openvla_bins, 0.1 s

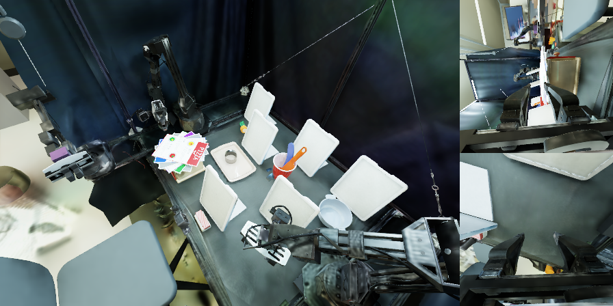R 91 320 652, -9 54 84, 80 54 -26, 61. L -309 -125 916, 30 73 -62, 0 65 76, 28. Camera 772, 0 -64 -77

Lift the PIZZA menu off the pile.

128 128 128 128 128 128 255 128 132 131 128 128 128 114
